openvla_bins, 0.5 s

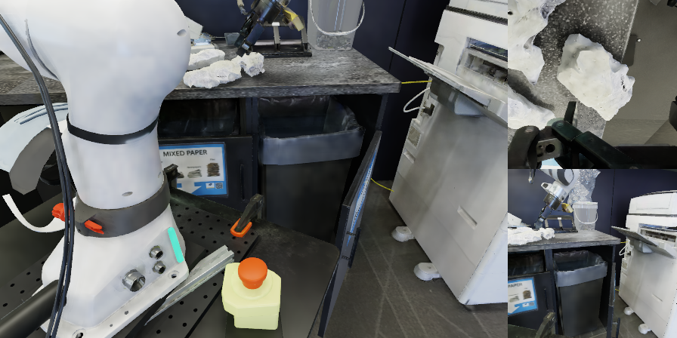R -49 -344 938, -59 70 41, 12 58 -81, 88. Camera 339, 0 -83 -56

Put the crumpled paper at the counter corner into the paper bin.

119 119 134 130 115 101 255
